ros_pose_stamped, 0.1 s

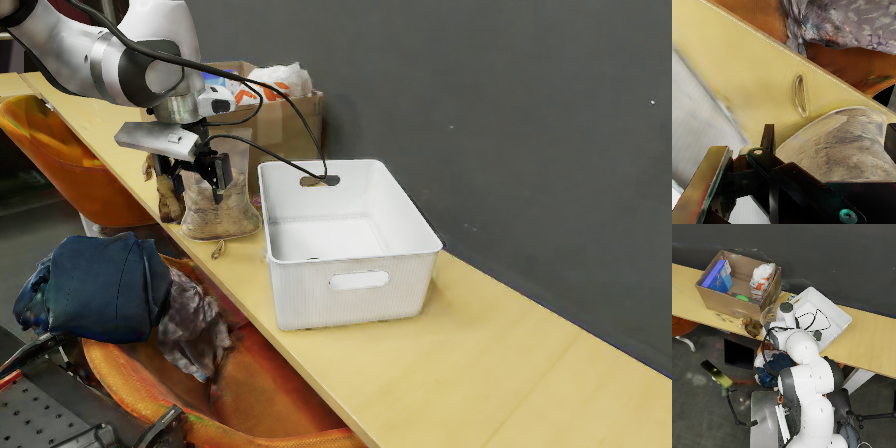R 645 128 153, 10 6 -99, -25 97 3, 80. Camera 172 -446 549, 73 42 -54, 52 -85 5
pose: {position: {x: 0.6449, y: 0.1279, z: 0.1534}, orientation: {x: -0.125, y: 0.990, z: 0.022, w: 0.055}}
gripper: {position: 0.0801}

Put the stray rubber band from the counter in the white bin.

pose: {position: {x: 0.6501, y: 0.1278, z: 0.1131}, orientation: {x: -0.207, y: 0.973, z: 0.021, w: 0.097}}
gripper: {position: 0.0800}
